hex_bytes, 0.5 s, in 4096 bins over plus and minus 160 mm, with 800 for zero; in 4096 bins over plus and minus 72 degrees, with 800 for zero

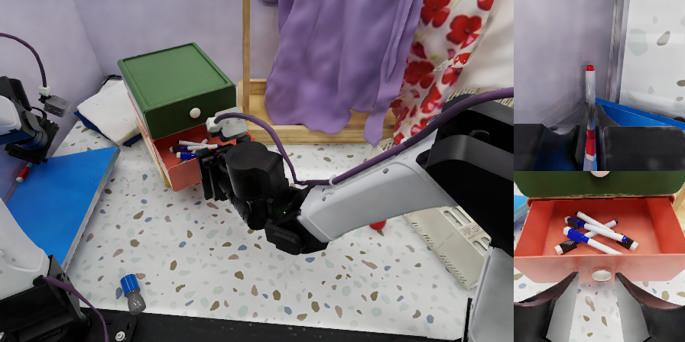R -75 441 408, -49 17 86, 87 2 49, 44. L -532 546 525, -42 72 56, 86 51 -1, 8. Camera 568, 1 75 66, 100 -2 0

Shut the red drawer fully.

89F824A6A7EE8138157F68067FE7FD800800800FFF
